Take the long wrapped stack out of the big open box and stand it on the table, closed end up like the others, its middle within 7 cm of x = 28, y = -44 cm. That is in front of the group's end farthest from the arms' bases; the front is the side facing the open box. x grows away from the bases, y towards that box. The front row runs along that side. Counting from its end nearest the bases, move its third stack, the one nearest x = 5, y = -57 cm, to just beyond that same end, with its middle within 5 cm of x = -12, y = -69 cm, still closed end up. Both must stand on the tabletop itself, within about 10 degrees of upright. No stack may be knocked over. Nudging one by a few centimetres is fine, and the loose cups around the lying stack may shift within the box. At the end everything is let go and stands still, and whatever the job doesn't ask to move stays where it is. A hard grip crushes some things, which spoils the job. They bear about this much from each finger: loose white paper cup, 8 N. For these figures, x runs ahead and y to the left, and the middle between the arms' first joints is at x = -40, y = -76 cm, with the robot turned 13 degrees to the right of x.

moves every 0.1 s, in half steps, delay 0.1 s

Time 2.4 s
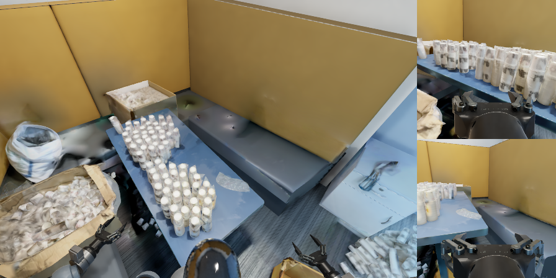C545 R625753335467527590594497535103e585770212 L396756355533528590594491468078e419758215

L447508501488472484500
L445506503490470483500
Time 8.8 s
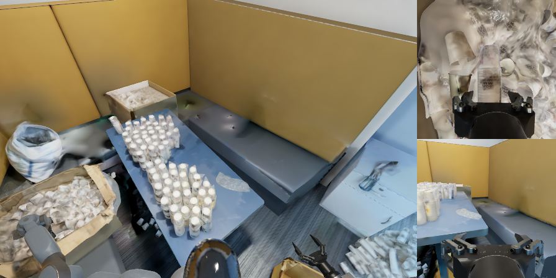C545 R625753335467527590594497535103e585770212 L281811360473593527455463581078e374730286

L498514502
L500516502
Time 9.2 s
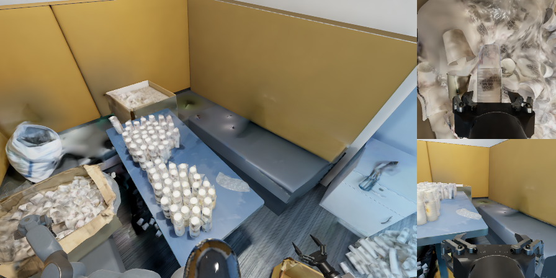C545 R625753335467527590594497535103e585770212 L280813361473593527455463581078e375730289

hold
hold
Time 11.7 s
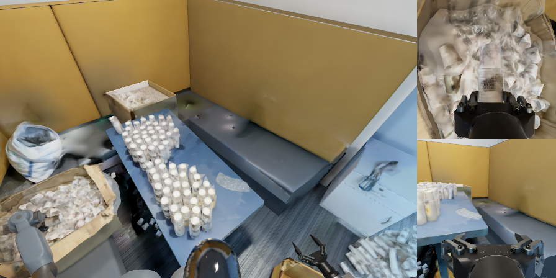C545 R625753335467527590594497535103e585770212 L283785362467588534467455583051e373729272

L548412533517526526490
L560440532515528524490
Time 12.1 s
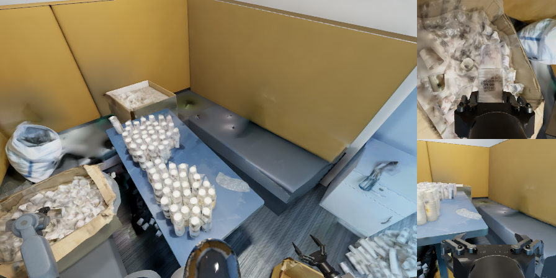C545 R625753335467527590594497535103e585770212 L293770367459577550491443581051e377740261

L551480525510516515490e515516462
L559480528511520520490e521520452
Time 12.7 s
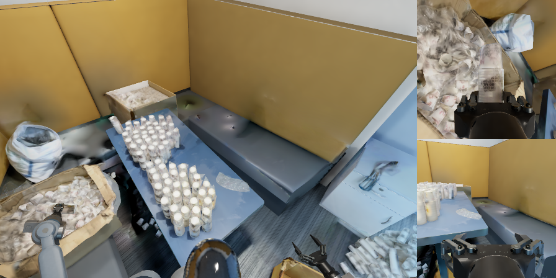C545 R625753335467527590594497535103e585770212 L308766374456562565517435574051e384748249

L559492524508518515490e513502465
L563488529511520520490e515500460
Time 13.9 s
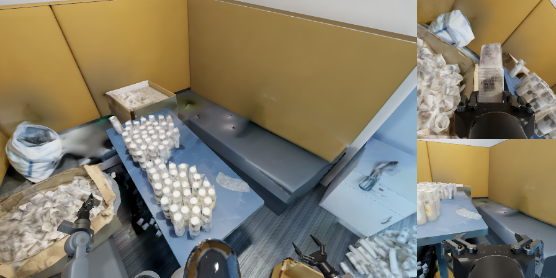C545 R625753335467527590594497535103e585770212 L343760388468530590566439544051e393751234

L552496519508516515490
L561492524511518520490
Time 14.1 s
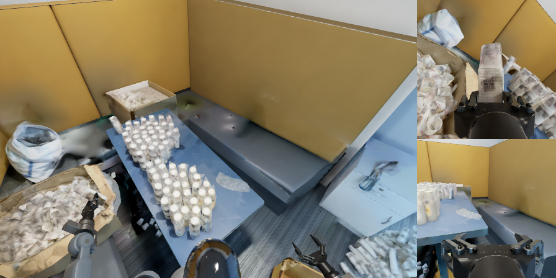C545 R625753335467527590594497535103e585770212 L348760390472525592572442538051e393751233

L556498522508516515490
L552498519508516515490
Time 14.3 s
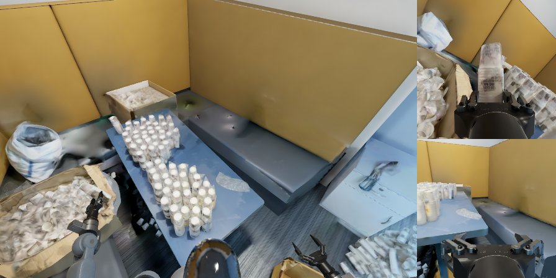C545 R625753335467527590594497535103e585770212 L354759393476520595578446531051e394751233

L561490524511520520490
L552496521508516515490
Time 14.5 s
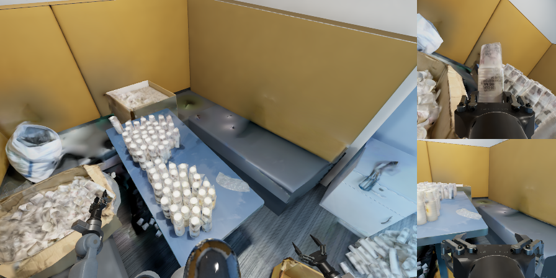C545 R625753335467527590594497535103e585770212 L360758395481515597583450524051e393750233

L548496521508516515490
L559492526510520519490
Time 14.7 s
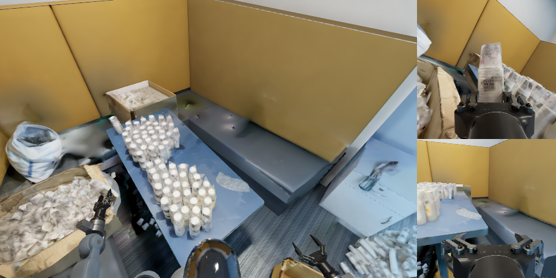C545 R625753335467527590594497535103e585770212 L365757397486511598587455517051e393750234

L549494523508516515490
L549492523508516517490e496506518
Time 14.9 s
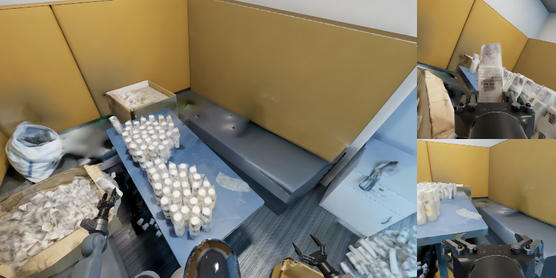C545 R625753335467527590594497535103e585770212 L372757399492507599591460510051e392750235

L559490526511518522490
L550492521510514515490
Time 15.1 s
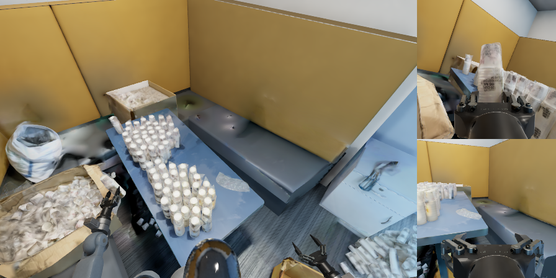C545 R625753335467527590594497535103e585770212 L377756402498503600594467503051e391750237

L547496524508516515490
L556494532510520519490
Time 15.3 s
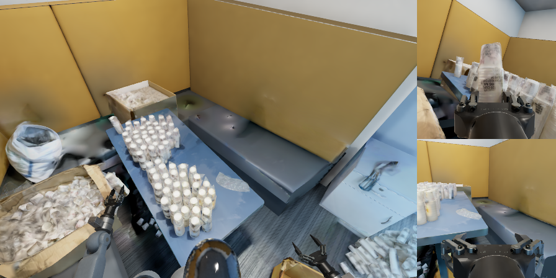C545 R625753335467527590594497535103e585770212 L383755404504500600596472496051e390750239

L545496526508514515490
L540504532508514513490
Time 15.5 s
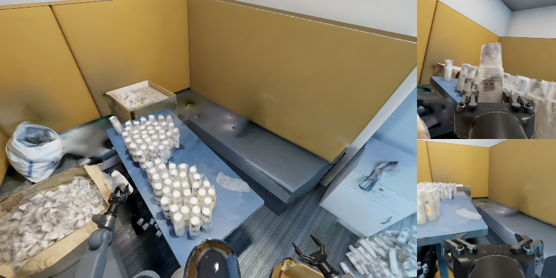C545 R625753335467527590594497535103e585770212 L388755407510497599597479489051e388750242

L547508543510518517490
L533508539508514515490
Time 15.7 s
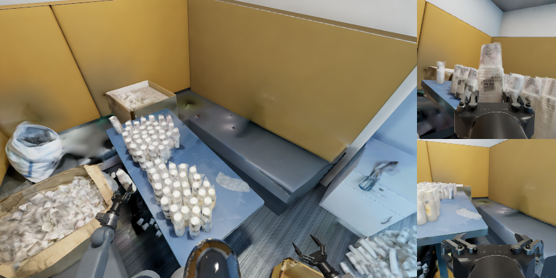C545 R625753335467527590594497535103e585770212 L393755410517494598597485483051e387750246

L527516540507510511490
L526522544507510511490
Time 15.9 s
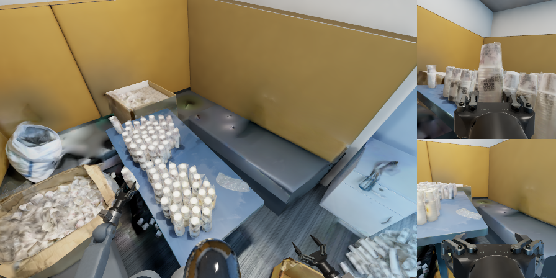C545 R625753335467527590594497535103e585770212 L397757414522492597597490478051e385750252

L525520542505510511490
L512512528503504506490
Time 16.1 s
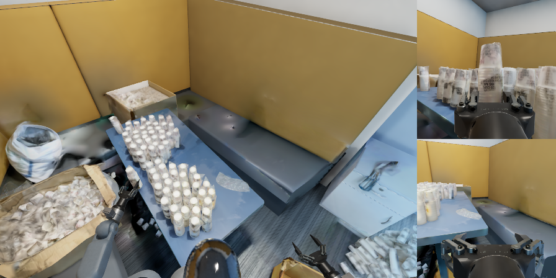C545 R625753335467527590594497535103e585770212 L400759418526491596596494474051e385751257

L509512521501502504490e507516523
L510516517501502504490
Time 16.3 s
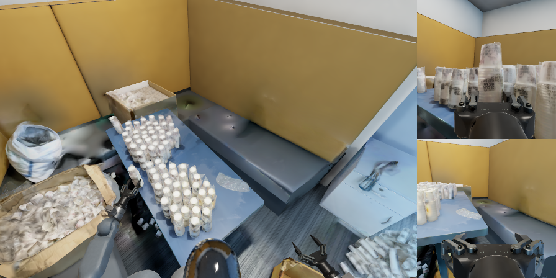C545 R625753335467527590594497535103e585770212 L402760421527491596596497472051e385752260

L508516517
L506512513502502500490
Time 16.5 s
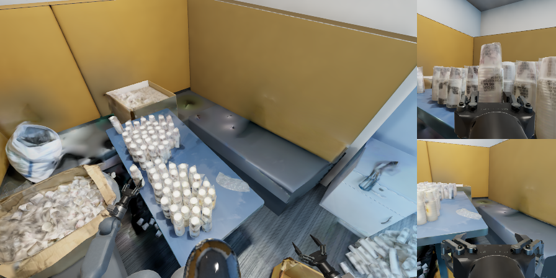C545 R625753335467527590594497535103e585770212 L403762422528491596596498472051e385754262

L507508511
L505508511500502502490
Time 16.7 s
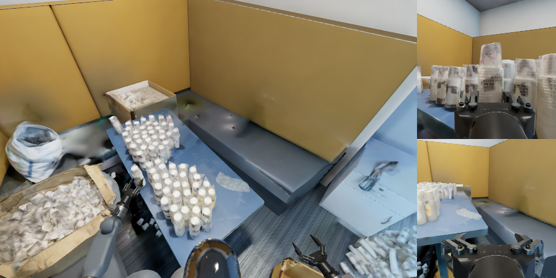C545 R625753335467527590594497535103e585770212 L404763423529490595596498471051e386755263

L505506509
L503504508
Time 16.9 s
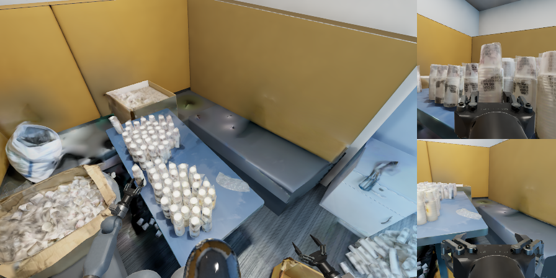C545 R625753335467527590594497535103e585770212 L404764424530491595595499470051e386755264

L505506509502502502490
L503504506
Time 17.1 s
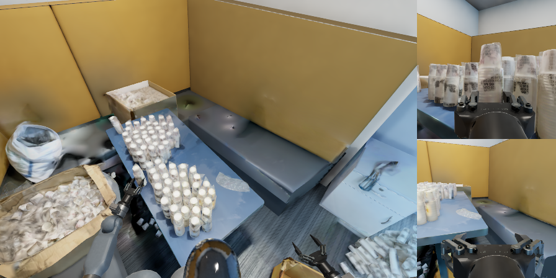C545 R625753335467527590594497535103e585770212 L405765425530491595595499470051e386756265

L499504504
hold
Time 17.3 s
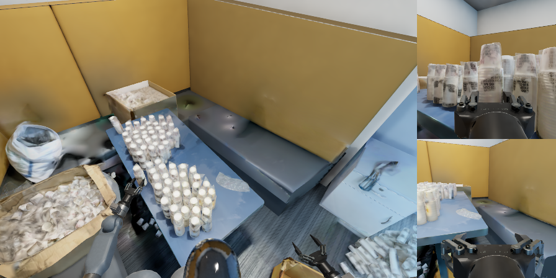C545 R625753335467527590594497535103e585770212 L405765426531491595595500469051e386756266

hold
hold
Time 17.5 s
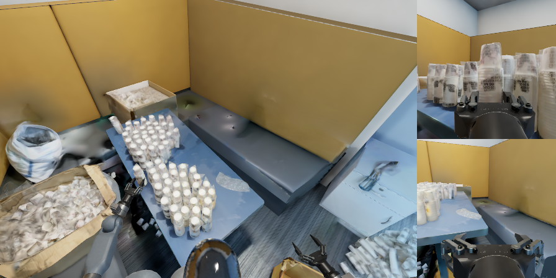C545 R625753335467527590594497535103e585770212 L405765426531490595595500469051e387756266

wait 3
L500504500
L500510500
L500510500
L500510500
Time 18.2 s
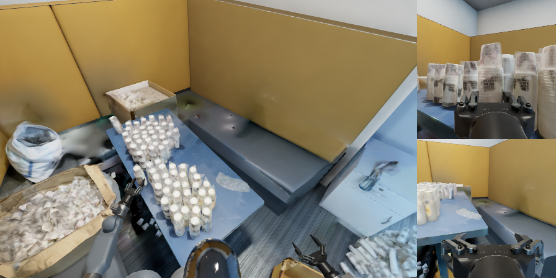C545 R625753335467527590594497535103e585770212 L405766426531490595595500469051e387757266

L500510500
L500510500
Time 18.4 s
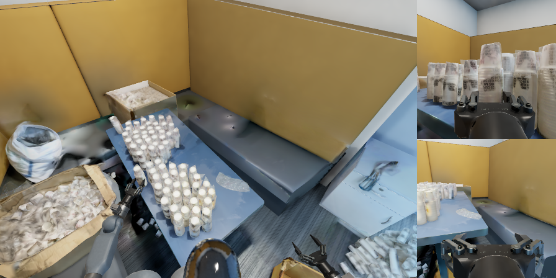C545 R625753335467527590594497535103e585770212 L405767426531490595595500469051e387757266

L498510500
L498510500
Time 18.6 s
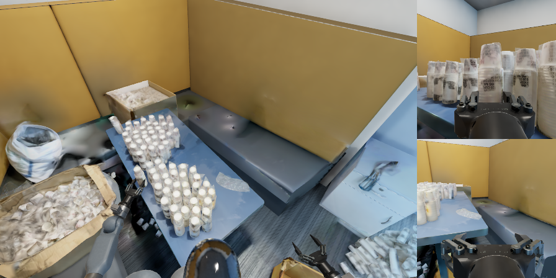C545 R625753335467527590594497535103e585770212 L405768426531490595595500469051e387757267

L500510500
L500510500
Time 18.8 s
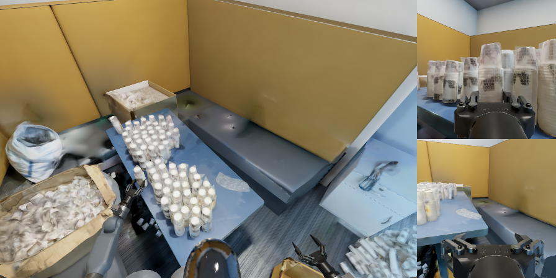C545 R625753335467527590594497535103e585770212 L405769426531490595595500469051e388758267

L500512500
L500514500
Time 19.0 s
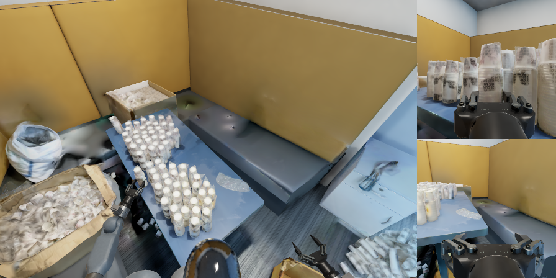C545 R625753335467527590594497535103e585770212 L405769426531489595595500469051e388758267

L500500500500500500490
hold
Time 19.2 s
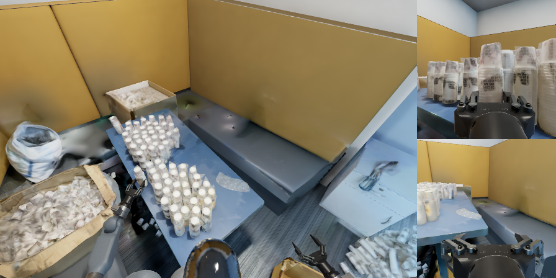C545 R625753335467527590594497535103e585770212 L405769426531489595595501469051e388758267

hold
hold
L500502500500500500521
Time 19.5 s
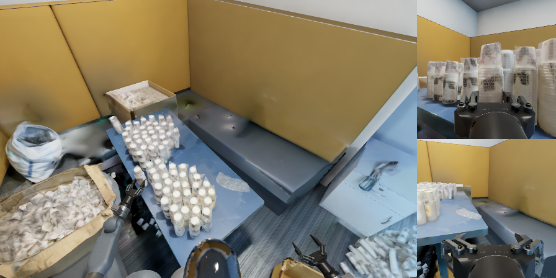C545 R625753335467527590594497535103e585770212 L405769426531489595595500469051e388758267

L500502500500500500522
L498502500500500500518
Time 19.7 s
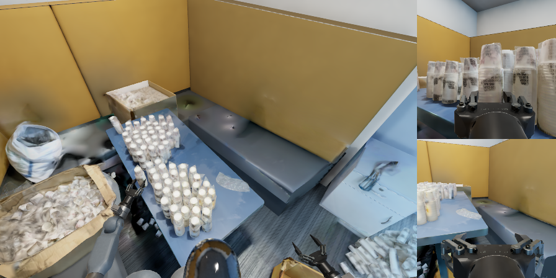C545 R625753335467527590594497535103e585770212 L405769426531489595595500469065e388758267

L500502500500500500506
hold
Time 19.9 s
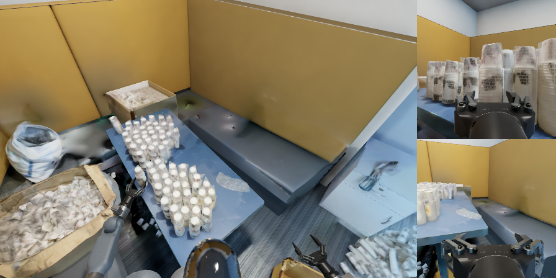C545 R625753335467527590594497535103e585770212 L405769426531489594595501469071e388758267

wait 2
L494498483
L488496466
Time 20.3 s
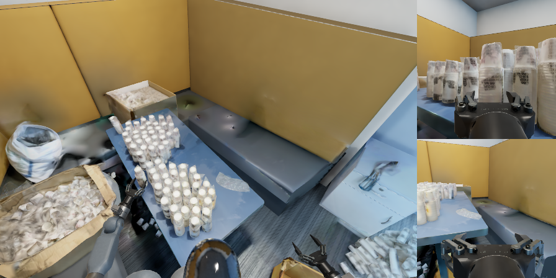C545 R625753335467527590594497535103e585770212 L405770425531489595595500469071e388758266

L489494450500502500500
L494490441498506502500
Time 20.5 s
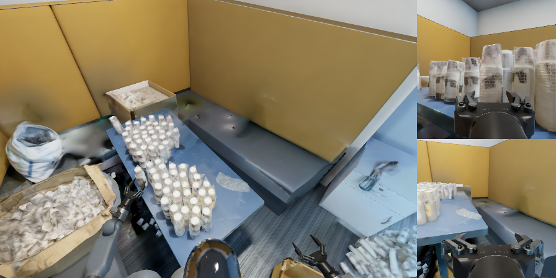C545 R625753335467527590594497535103e585770212 L404770421531489595595500469071e387757263

L505488432496512503500
L514484429496518503500
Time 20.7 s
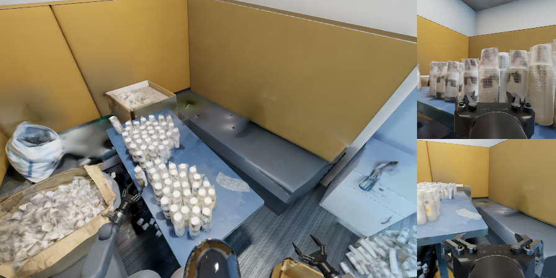C545 R625753335467527590594497535103e585770212 L403769415533491594594500466071e386753258

L512488453497512504500
L520488458495516505500e494480473
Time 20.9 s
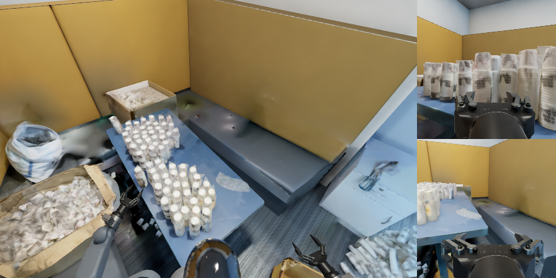C545 R625753335467527590594497535103e585770212 L404768408539492592592501461071e384749253

L536484444493524505500e492472473
L524484455496520503500
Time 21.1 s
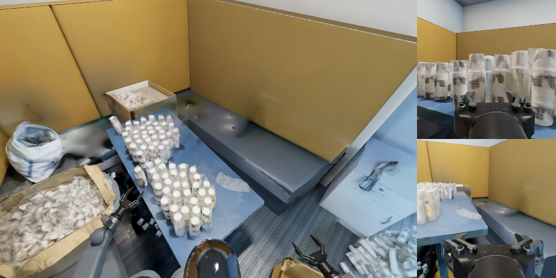C545 R625753335467527590594497535103e585770212 L407766403545495589589502455071e384747251

L530486456493522505500
L537484448491526507500
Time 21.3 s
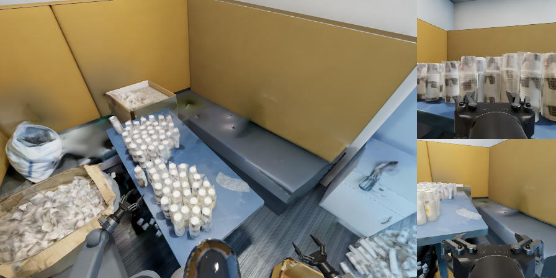C545 R625753335467527590594497535103e585770212 L410765398552497585585502448071e382744248

L532484458495522505500
L534486456493522505500
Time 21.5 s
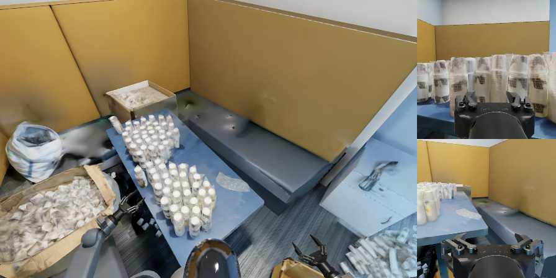C545 R625753335467527590594497535103e585770212 L414764393560501580580503440071e381740247

L539486447491526505500
L532482456495522505500
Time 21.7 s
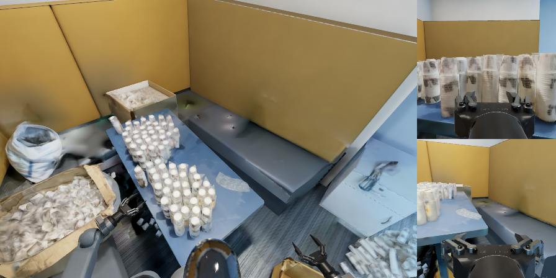C545 R625753335467527590594497535103e585770212 L417763388566504575575502434071e380738246

L534486456493522505500
L541486449491526505500
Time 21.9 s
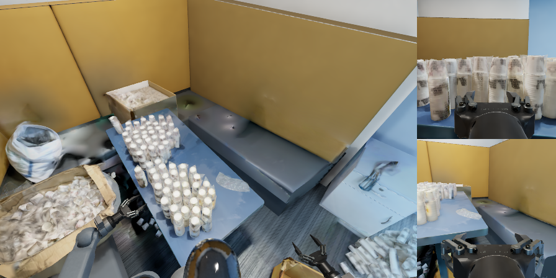C545 R625753335467527590594497535103e585770212 L421761382573508567568502426071e379735246

L536486458495520505500
L538488461496516503500
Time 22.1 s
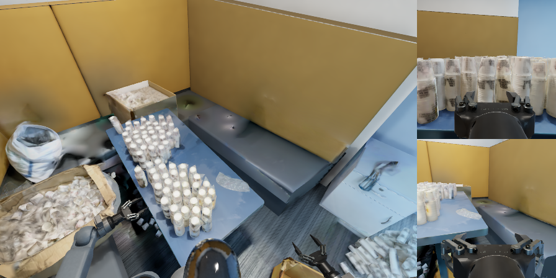C545 R625753335467527590594497535103e585770212 L424760379577510562563501422071e378733245

L546490456496518503500
L544492459496516503500
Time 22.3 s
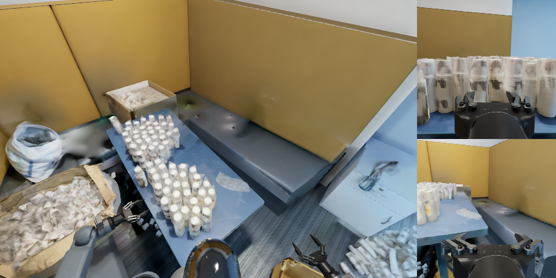C545 R625753335467527590594497535103e585770212 L429759373582513556557501418071e378732244

L538496471498510502500
L535498478
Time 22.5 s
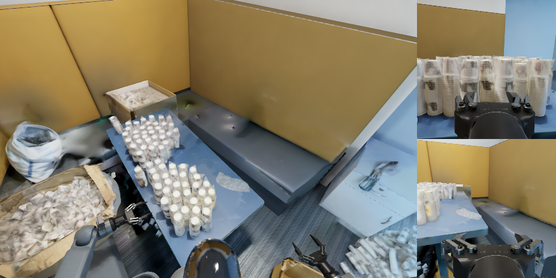C545 R625753335467527590594497535103e585770212 L432758371583514553554500416071e378731243

L531500482e510510483
L524498485
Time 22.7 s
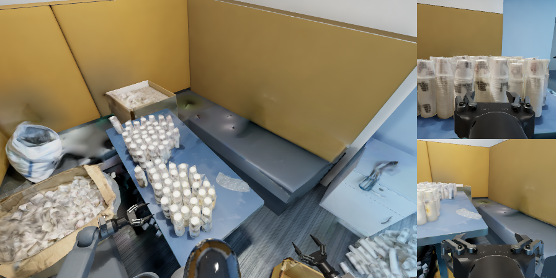C545 R625753335467527590594497535103e585770212 L435759369584514553553500415071e379732242

L519496490500502500500
L515498492
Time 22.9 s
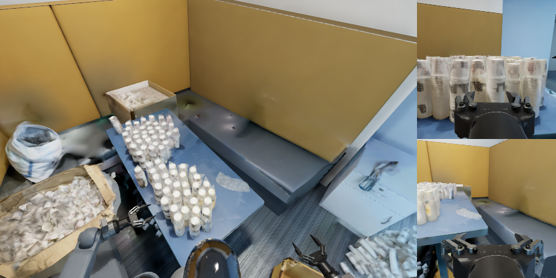C545 R625753335467527590594497535103e585770212 L438758368584514552553500415071e380732240

L513500494
L511500493
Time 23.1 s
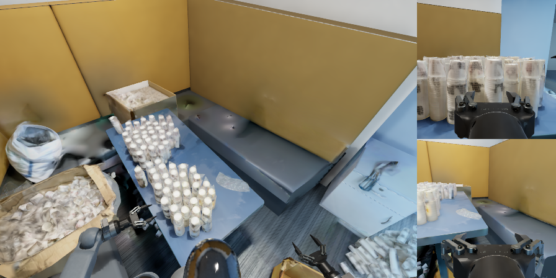C545 R625753335467527590594497535103e585770212 L439758367584514552552500415071e380732240

L511500491
L511500493498502502500
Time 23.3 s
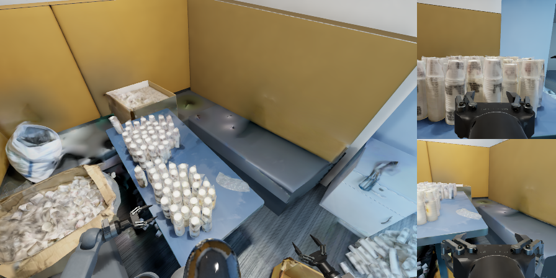C545 R625753335467527590594497535103e585770212 L440758366584514552552500415071e380732239

L511498495
L506498497
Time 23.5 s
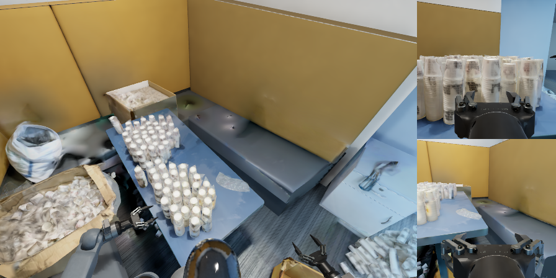C545 R625753335467527590594497535103e585770212 L441758366584515551552500415071e381732239

hold
hold
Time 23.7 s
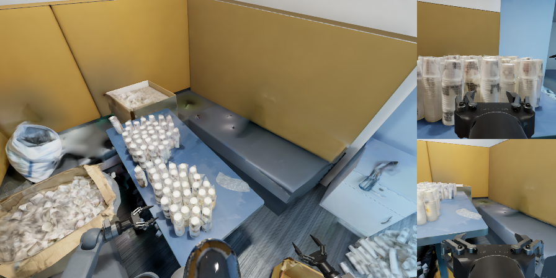C545 R625753335467527590594497535103e585770212 L441758365585515551552500414071e381732239

hold
L511500508
L522502513
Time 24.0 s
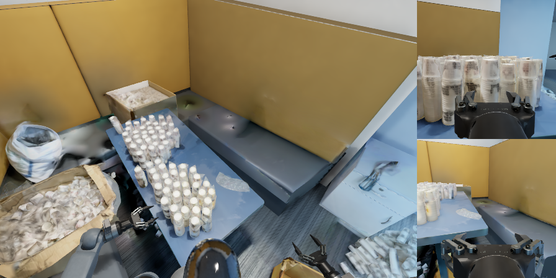C545 R625753335467527590594497535103e585770212 L441758366584515551552500415071e380732239

L538506519
L542506520
